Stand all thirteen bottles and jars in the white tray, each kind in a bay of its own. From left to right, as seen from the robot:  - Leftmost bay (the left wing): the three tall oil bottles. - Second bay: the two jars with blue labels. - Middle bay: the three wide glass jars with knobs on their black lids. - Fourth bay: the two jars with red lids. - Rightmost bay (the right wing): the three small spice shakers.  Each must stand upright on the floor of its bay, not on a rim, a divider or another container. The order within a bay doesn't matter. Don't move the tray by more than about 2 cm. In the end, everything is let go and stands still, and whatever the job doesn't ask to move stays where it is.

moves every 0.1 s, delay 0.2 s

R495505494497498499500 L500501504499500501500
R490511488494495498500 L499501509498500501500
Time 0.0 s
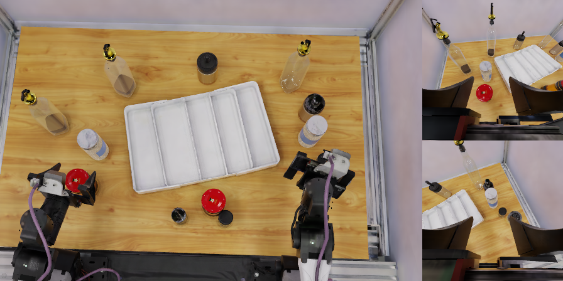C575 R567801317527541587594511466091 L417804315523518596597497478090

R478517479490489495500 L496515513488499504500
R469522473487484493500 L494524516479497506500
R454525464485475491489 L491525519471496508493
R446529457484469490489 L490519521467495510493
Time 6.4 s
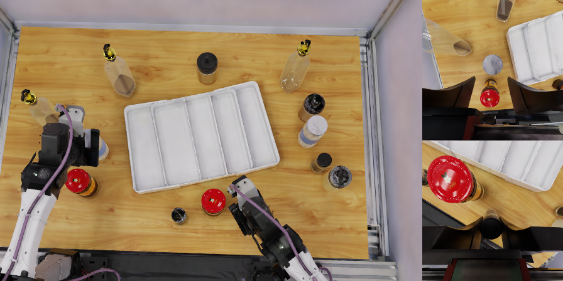C575 R526839291465577553585502553040 L414823332508577563599501487083

R512444589508517503490
R505447596509516503490
R502450601510517502490
R501459602511515502490
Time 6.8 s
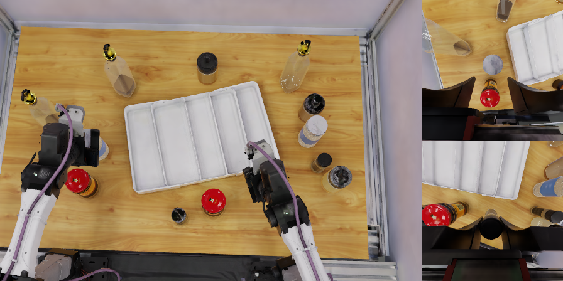C575 R534828313477579557593501536040 L414823332508577563599501487083

R501470603510514502490
R502489600508512502490
R502502597507511501490
R498507587507509501490
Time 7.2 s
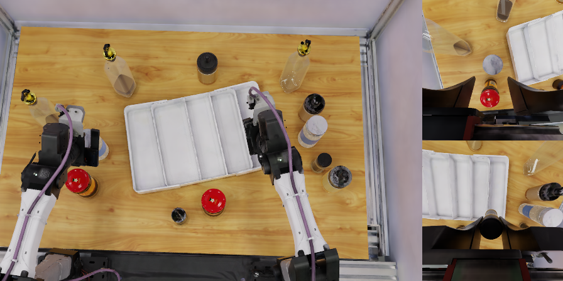C575 R534823343483578561597501525040 L414823332508577563599501487083

R495506579507508501490
R491502563506505501490
R489499551506502501490
R491493536506501501490
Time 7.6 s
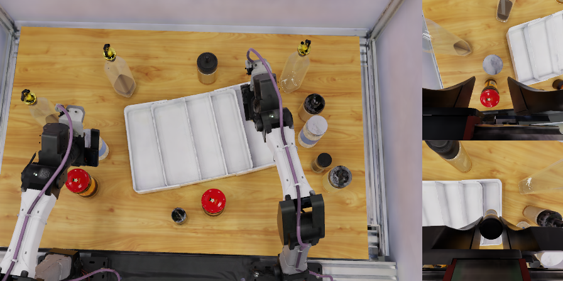C575 R533833367487580559598501520040 L414823332508577563599501487083

R493490527506501501490
R495484518506501501490
R496481514506501501490
R496480510506501501490
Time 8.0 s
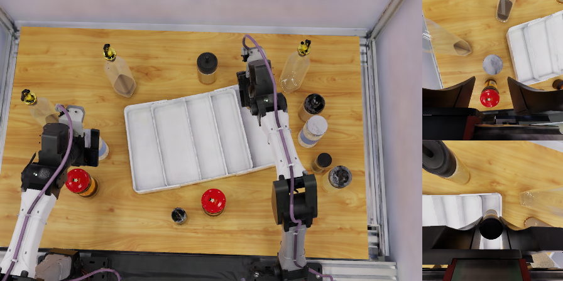C575 R531838376487580559598501520040 L414823332508577563599501487083

R497481509505501501490
R497482508505501501490
R497482508505501501490
R497484508505501501490
